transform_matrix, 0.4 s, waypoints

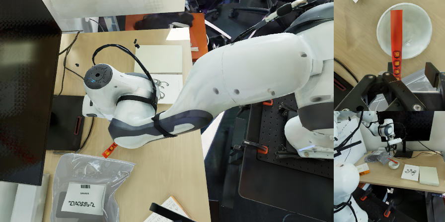R 669 166 173, 0 1 -100, -86 50 0, 54. Camera 451 376 950, 10 -37 -93, -97 -25 0
matrix: -0.504 -0.864 0.003 0.669 -0.864 0.504 0.009 0.166 -0.009 0.002 -1.000 0.173; gripper: 0.054

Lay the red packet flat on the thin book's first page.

matrix: -0.469 -0.883 -0.005 0.685 -0.883 0.469 0.003 0.182 0.000 0.006 -1.000 0.166
